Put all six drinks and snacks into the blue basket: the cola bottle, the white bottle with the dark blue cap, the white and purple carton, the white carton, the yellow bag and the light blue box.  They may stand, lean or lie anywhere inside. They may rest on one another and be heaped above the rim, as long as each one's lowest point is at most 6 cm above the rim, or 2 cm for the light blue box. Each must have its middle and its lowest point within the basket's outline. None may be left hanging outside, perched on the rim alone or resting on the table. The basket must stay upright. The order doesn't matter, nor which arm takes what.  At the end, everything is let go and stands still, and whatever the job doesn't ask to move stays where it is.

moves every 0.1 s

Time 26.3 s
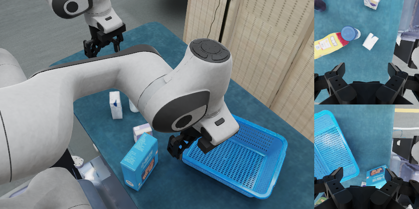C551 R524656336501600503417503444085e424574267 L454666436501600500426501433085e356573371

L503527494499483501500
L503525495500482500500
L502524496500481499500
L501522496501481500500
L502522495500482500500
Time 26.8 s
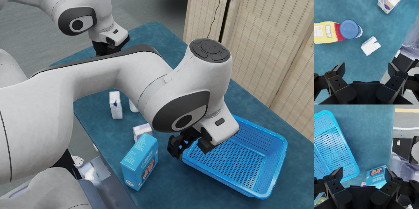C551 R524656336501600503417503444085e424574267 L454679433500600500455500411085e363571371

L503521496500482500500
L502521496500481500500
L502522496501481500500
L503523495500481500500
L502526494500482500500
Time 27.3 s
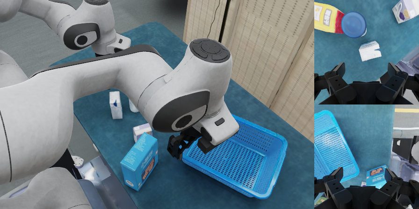C551 R524656336501600503417503444085e424574267 L455690430500600499488499401085e370569372

L502525495500484500500
L502517497501490500500
L502513498500494500500
L502512498500494500500
L502515497500494500500
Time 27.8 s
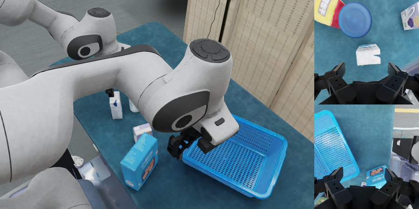C551 R524656336501600503417503444085e424574267 L456698429500600499504499400085e376568375

L501513498500495499500
L501507499500496499500
L500506499
L501507498501498500500
L501508499500497500500
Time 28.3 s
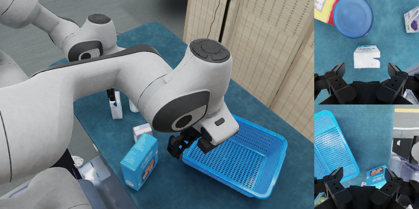C551 R524656336501600503417503444085e424574267 L456703427500600500510500401085e379567378

L501508499500497500500
L501506500
L502503500
hold
hold
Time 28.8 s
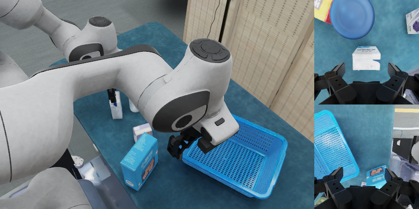C551 R524656336501600503417503444085e423574267 L456705427500600500512500401085e382566380

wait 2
R494500494499502500500 L501509500
R489500488499504501500 L501518500
R484500482498508501500 L501524500
R483499481499511500500 L500523501
R483500482498511500500 L500515501501500500460
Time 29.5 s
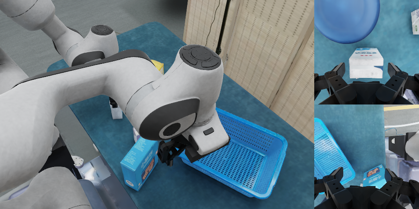C551 R517656329501600501411501455085e416579264 L456713427500600499512499401083e390566386

R482500482498511500500 L500512500500500500460
R486501485499508501500 L500505500500500500460
R489500488500504500500 L500502501500500500460
R494500494 L500500501501500500460
R498500498 L500500501500500500460
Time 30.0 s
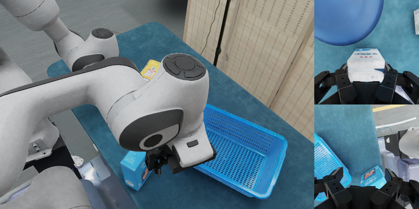C551 R512656323501600500407501464085e408585262 L456716427500600500513500401060e392566389

L500498500500500500460
L500496501500500500460
L501485498
L501475495
L503470485500501500490
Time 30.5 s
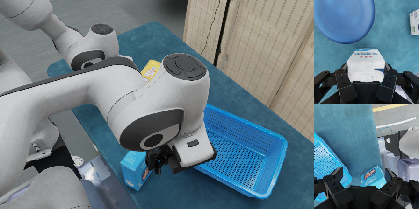C551 R512656323500600500407500464085e408584262 L457711427500600500513500401060e388566384

L504472477500502500490
L505475474
L506475474500502500490
L507476473500503500490
L509477471500503500490
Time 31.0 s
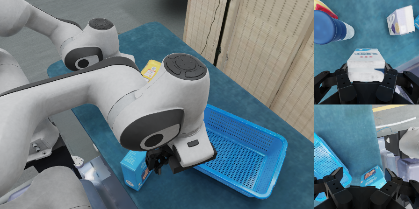C551 R512656323500600500407500464085e408584262 L460697413500600500508500400060e371569372

L506485481
L506484483499502500490
L508482481499503500490
L512474472500504500490e483508488
L507482480e488507489
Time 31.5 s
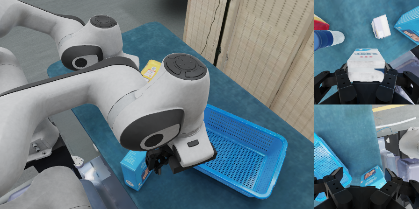C551 R512656323500600500407500464085e408584262 L464689403500600500503500400060e364572368

L506484484500502500490
L510482484499504500490
L515473475499506500490
L510481482500503500490
L509484486500503500490
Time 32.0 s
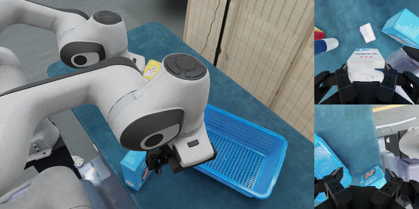C551 R512656323500600500407500464085e408584262 L469679393500600500497500400060e361573366

L512482485500505500490
L518472477500506500490
L511481485500504501490
L510488489500504501490
L515488488500506500490
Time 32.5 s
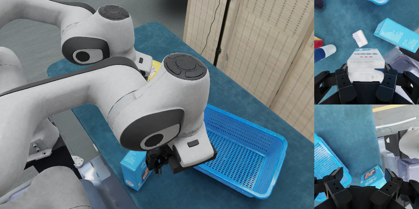C551 R512656323500600500407500464085e408584262 L476671385500600500488500401060e363572368

L523485481500508500490
L523489481500508500490
L522498486500507501490
L524499488500507500490
L526497488501508500490
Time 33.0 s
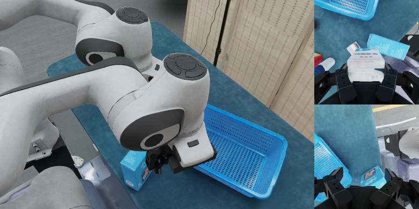C551 R512656323500600500407500464085e408584262 L487668376500600499474499404060e373569372

L527497489501508500490
L527498491500507500490
L528499493500506500490
L528499495500506500490
L528499495501506500490
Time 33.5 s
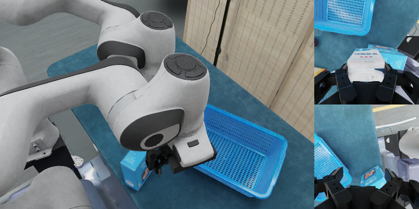C551 R512656323500600500407500464085e408584262 L501668372500600499462499408060e387567378

L529498496500505500490
L529499498500505500490
L529500499500504500490
L528502500501504500490
L527505501501503500490
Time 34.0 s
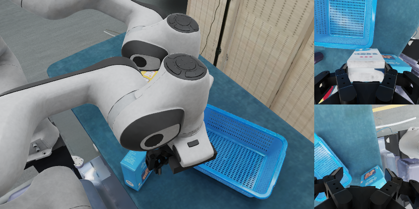C551 R512656323500600500407500464085e408584262 L515669370500600499454499411060e402568387

L527508502501503500490
L526512503501503500490
L525513502
L523515502500502500490
L523515503
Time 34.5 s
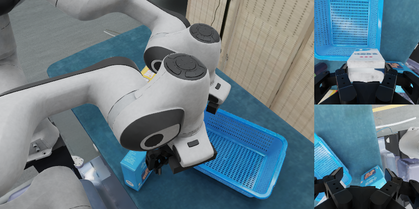C551 R512656323500600500407500464085e408584262 L527676371500600499451499413060e417573395

L523516505501502500490
L523517504
L519519502501501500490
L514520503
L508513503500501499490
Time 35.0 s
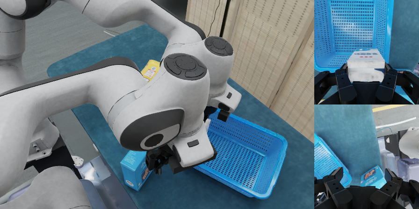C551 R512656323500600500407500464085e408584262 L536686373499600499449499414060e428579400

L505511502
L502510501
L501514501
L503512501
L502506501
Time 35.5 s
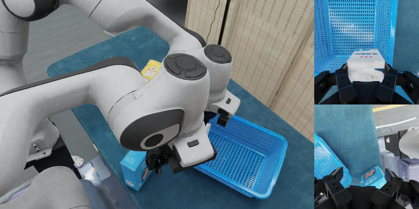C551 R512656323500600500407500464085e408584262 L537692373500600499448499414060e431581402

L502503501
L501505500
L501508501
L501508501
L501506501
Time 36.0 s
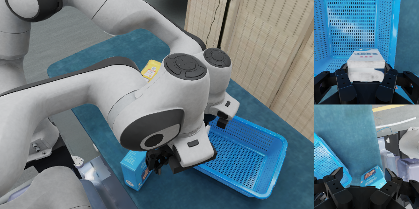C551 R512656323500600500407500464085e408584262 L537695373500600499448499414060e432582402

L501502501
hold
hold
hold
hold
hold
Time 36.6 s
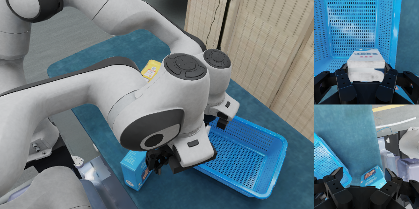C551 R512656323500600500407500464085e408584262 L537695373500600499448499414060e433582402

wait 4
L500508500
L500515500
L500524499
L501526499
L501525500
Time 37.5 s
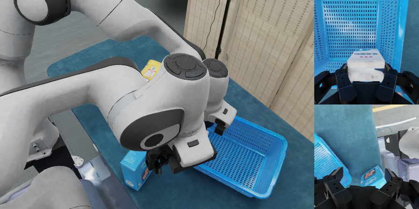C551 R512656323500600500407500464085e408584262 L537704373500600499448499414060e436585403

L502523500
L501521500
L501519499
L501513499
L501510499
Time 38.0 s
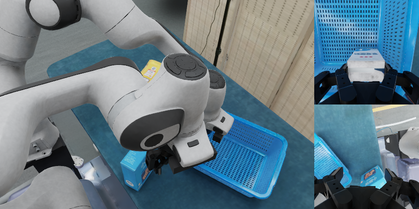C551 R512656323500600500407500464085e408584262 L537713373500600500448499414060e440589403

L501505500500500500516
L501503500500500500516
L501489500500500500516
L500477500500500500510
L490462506500502501500
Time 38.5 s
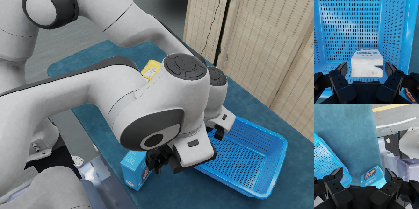C551 R512656323500600500407500464085e408584262 L537708374500600500448501415076e437586403

L481455513499505501500
L470460525499508501509
L464467531499510500509
L467477528499511500506
L473480522499510500500
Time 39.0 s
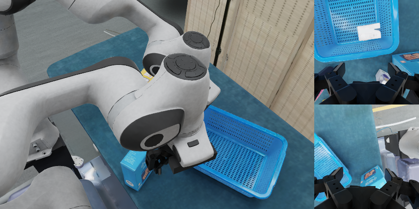C551 R512656323500600500407500464085e408584262 L524689387500600501435501424085e418573399

L480486518499510500500
L480491518499510501500
L481496521499511501500
L481499521499512500500
L482500522499512500500
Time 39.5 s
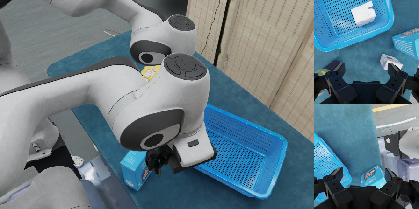C551 R512656323500600500407500464085e408584262 L514685397500600501421500439085e408569395

L482501522499513500500
L483502523499515500500
L484502523499515500500
L484502524499515500500
L485501524499516500500
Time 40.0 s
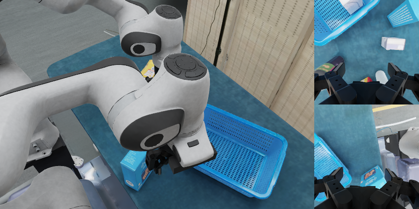C551 R512656323500600500407500464085e408584262 L507685408499600501409500459085e402568392

L486501524499517500500
L486502525499516500500
L487502525499516499500
L488502526499516499500
L488502526500516500500
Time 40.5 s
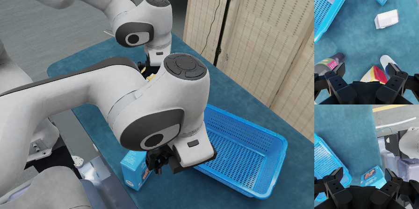C551 R512656323500600500407500464085e408584262 L500684423500600500400500492085e399567391

L489502525500515500500
L490502526500514500500
L490502527499513500500
L491502528499513500500
L492503527500512500500
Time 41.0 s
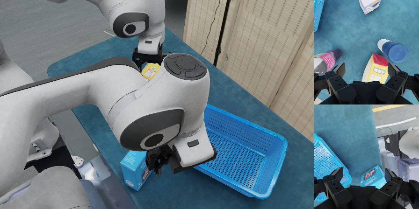C551 R512656323500600500407500464085e408584262 L495684437500600500401500516085e399567394

L493506527500511501500
L494509527500510501500
L496515526499508500500
L496518524499507500500
L497521521500506500500
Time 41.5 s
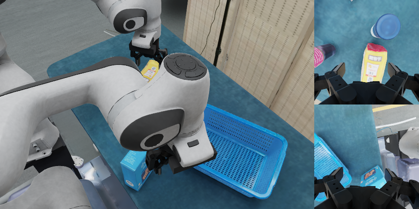C551 R512656323500600500407500464085e408584262 L492690450500600500405500531085e402568400

L498520521500506500500
L498521522500506500500
L497521521499505500500
L499514513
L500511509500502500500
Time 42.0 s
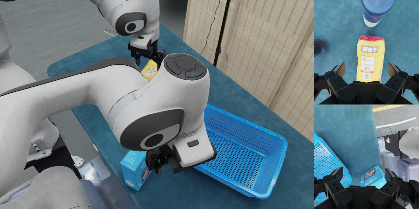C551 R512656323500600500407500464085e408584262 L491698459500600500408500538085e406571409

L500510508500503500500
L500513510
L499513510
L500507506500501500500
L500505503
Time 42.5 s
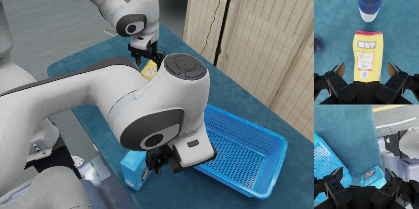C551 R512656323500600500407500464085e408584262 L491702463500600500409500541085e408572412

L500507503500502500500
L500509504
L500509505
L500508505
L500505503
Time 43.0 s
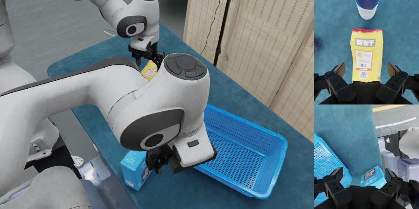C551 R512656323500600500407500464085e408584262 L491705464500600500409500542085e410573414

L500504501
hold
L499502500
L499502500
L499502500
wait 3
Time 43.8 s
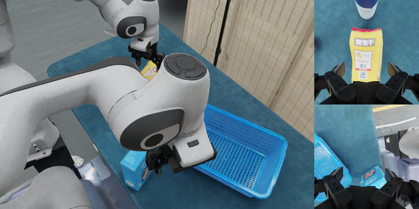C551 R512656323500600500407500464085e408584262 L490706465500600500409500542085e410574415

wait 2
L501510500
L501519501500501500500
L501526501
L501524502
L501516501501500500460
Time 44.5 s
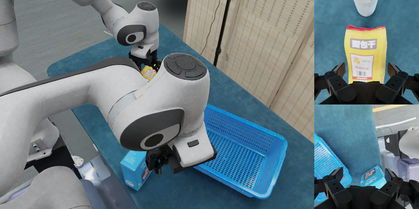C551 R512656323500600500407500464085e408584262 L490714465500600499410500543085e413577420

L501511500501500500460
L500505501500499500460
L500502501500499500460
L499501501500499501460
L499501501500500501460
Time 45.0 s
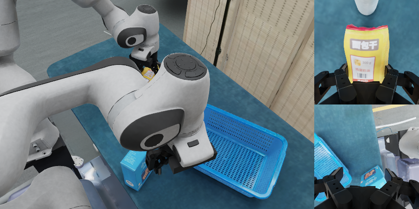C551 R512656323500600500407500464085e408584262 L491717465500600500410500543062e414577421

L499499501500500501460
L499497501500500500460
L500487500
L502476499
L509457494
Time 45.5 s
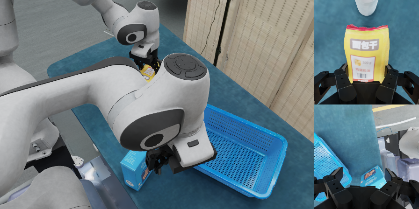C551 R512656323500600500407500464085e408584262 L491711465500600500410500543062e413576418

L515448490
L520445486
L521447485
L522449484
L522447484
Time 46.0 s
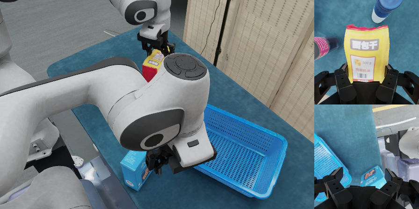C551 R512656323500600500407500464085e408584262 L502685458500600500410500543062e407571407

L521447484
L520447484
L520447483499501501490
L520447483
L521453482
